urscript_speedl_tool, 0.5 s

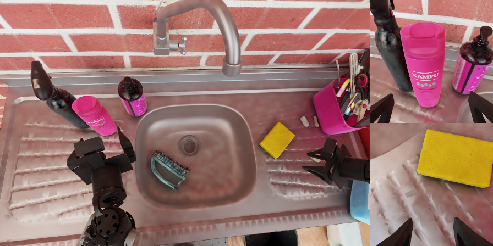R 441 594 85, -43 86 27, 54 1 84, 44. L -149 488 120, -31 36 88, 94 1 33, 83. Camera 662, 9 94 31, 100 -10 0

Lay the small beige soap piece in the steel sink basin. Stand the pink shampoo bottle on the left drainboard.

speedl(in_tool([-0.066, 0.056, -0.047, 0.03, -0.01, -0.02]), a=5) # right
rq_move(129) # right
speedl(in_tool([0.001, 0.005, -0.002, -0.02, 0.00, 0.01]), a=5) # left
rq_move(17) # left
